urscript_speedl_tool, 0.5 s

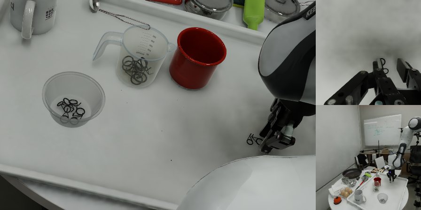R 378 674 508, -1 100 -2, -24 -3 -97, 30. Camera 705, 21 76 61, 97 -26 0

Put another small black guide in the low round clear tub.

speedl(in_tool([0.000, 0.000, 0.005, 0.01, 0.01, 0.00]), a=5)
rq_move(168)
